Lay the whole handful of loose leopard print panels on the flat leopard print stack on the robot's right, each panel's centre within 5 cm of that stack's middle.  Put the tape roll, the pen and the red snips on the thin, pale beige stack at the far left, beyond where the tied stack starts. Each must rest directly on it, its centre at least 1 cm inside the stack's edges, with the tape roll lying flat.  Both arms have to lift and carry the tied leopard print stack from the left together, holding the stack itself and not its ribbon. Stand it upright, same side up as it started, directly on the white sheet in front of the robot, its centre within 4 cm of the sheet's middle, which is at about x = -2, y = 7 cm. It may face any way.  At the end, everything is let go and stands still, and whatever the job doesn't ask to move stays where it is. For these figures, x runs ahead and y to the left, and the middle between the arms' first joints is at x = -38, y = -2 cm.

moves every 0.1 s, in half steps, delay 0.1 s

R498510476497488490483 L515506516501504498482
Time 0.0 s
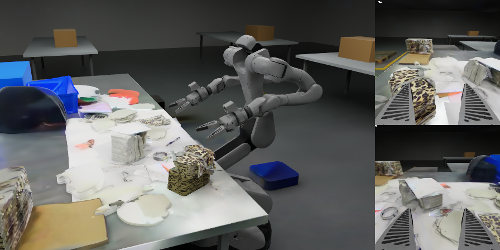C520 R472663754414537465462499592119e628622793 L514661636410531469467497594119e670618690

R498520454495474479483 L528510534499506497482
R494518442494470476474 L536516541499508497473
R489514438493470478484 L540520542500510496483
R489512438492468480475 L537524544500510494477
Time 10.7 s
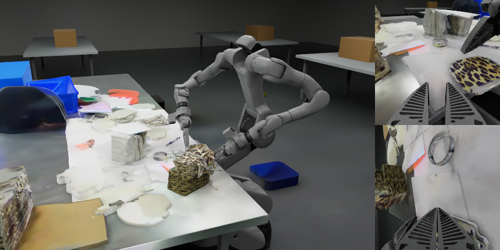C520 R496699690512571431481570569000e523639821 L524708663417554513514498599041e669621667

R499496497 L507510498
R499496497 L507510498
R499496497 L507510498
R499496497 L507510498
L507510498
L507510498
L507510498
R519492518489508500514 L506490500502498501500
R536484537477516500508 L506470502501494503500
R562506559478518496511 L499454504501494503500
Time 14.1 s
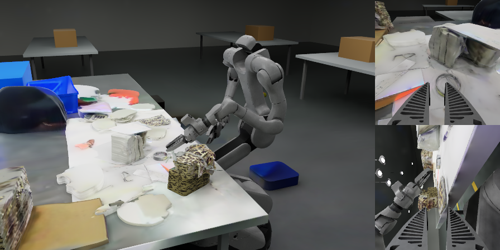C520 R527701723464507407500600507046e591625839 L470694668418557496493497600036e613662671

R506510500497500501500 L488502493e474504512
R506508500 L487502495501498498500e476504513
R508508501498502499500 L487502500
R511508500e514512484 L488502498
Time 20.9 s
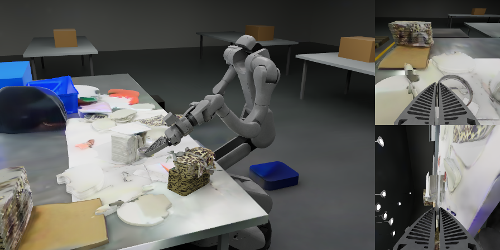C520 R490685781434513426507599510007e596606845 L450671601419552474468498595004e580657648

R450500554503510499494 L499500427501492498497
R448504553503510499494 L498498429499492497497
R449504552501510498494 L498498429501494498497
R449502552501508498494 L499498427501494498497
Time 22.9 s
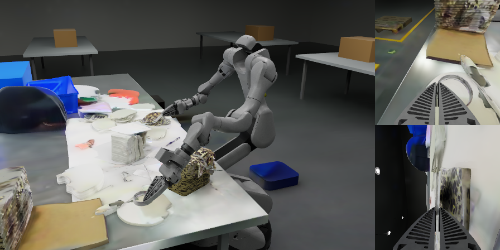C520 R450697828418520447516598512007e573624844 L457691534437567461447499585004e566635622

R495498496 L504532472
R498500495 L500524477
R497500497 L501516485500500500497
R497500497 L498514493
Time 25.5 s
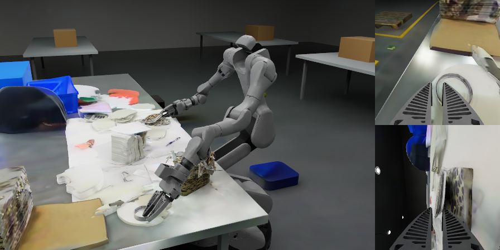C520 R450696827418520446515598512023e573624844 L458704529438568462447499585025e565631619

R525500518 L502480501
R550500531 L503462503
R544506525 L504472501
R546496513 L508472501
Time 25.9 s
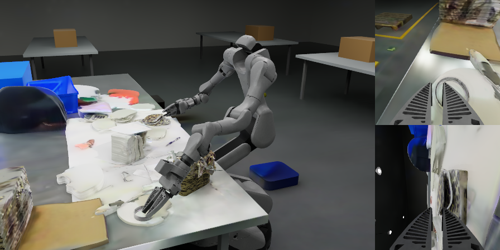C520 R454696831418519447515598512023e575622845 L457699529437568462447498585025e565631619

R557480506 L510462502
R557474485 L515460501
R543468465 L518466502
R535466457e560460499 L520472503
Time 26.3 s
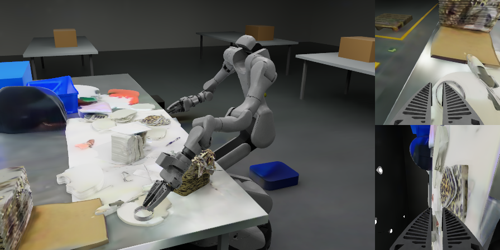C520 R462690829418519446515598512023e583616846 L459692530437568462447498585025e566632619

R532474452501498498500e553472494 L528476504500502500500
R529478445500496500500 L537478503499504502500
R525480443503496499500 L540482502
R524486441503494499500 L542486507499502502500
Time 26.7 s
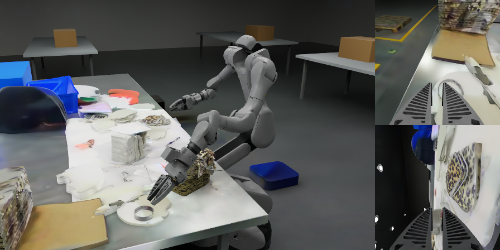C520 R468683817419519444515598511023e593610846 L464686530436567463448498586025e571634618

R523494436503492499500 L546486508499504504500
R521496437503492499500 L548490509
R519496437502492501500 L548490509499504502500
R517498436504490501500e519506488 L546488508499506504500
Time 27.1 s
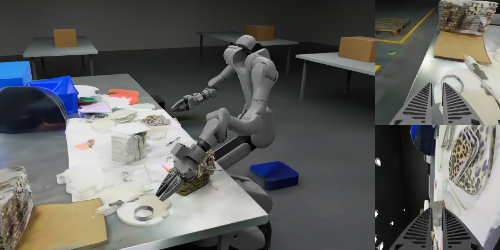C520 R472681804423519440515598513023e597606845 L472682532433565464450497587025e579638619

R519500437503490499500e519510488 L549490507
R516492433500492500500 L546490508499504502500
R515492429502490501500 L545488510499504502500
R516496433502490501500 L546490508499504502500
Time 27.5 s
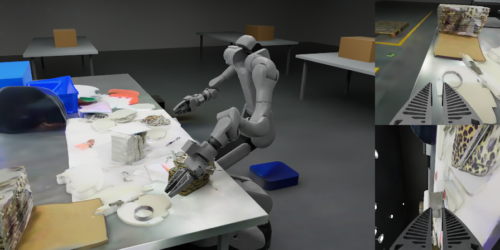C520 R475680790427520435514598515023e600607843 L481679533430563465453497588025e588640620

R518498434502492501500 L545490512499504502500
R519500430502492501500 L547490511499506504500e538514514
R518498434502492501500 L545492512499506504500e535514515
R517496436502490501500e510512491 L542494513499504502500
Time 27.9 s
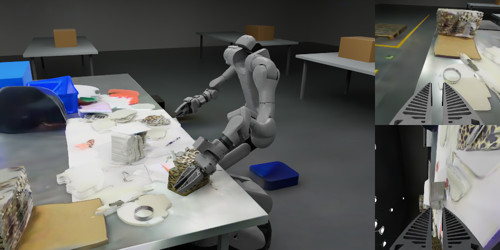C520 R479679776432521430513598516023e601607842 L490676535427560467456496590025e597643621

R516496433502490501500e508516490 L542492518499506502500
R515494431500490500500 L542492518499506504500
R515494431500490500500 L542496518497506503500
R513494430502492501500 L540498523499506504500
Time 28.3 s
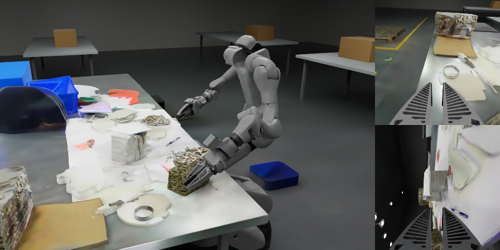C520 R483679763437522425513598517023e602609841 L498674537424558469459496591025e605645624

R512494432501492503500 L539498523499506504500
R510492431501490503500 L540502525499506504500
R509494429502490501500 L539502527499508504500e558502521
R508494431501492503500e494526493 L538504529499508504500e559498519
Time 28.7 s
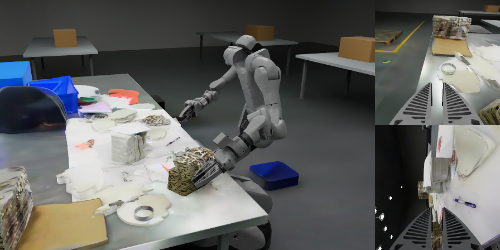C520 R487678749442522422512597519023e601611841 L506673541421554472463495593025e613647629

R507494430501492503500e491532490 L542506524497506503500
R500494430501492503500 L541508528499506504500
R500494432501490503500 L537510533500506504500
R498496431501490503500 L535510532499506504500e555496531
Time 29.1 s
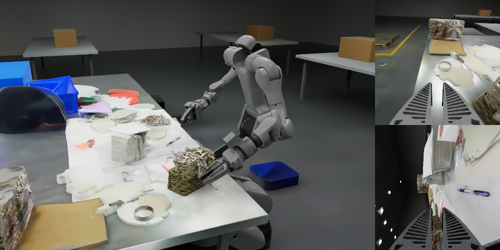C520 R489678735448523418511597520023e598617840 L514673546418551474467495594025e623647634

R497496427501492503500 L534510536498508506500e559492530
R496494430500492504500 L540514530499506504500
R491496431500492504500 L537516533499506504500
R489498430501492503500 L533514538499508504500
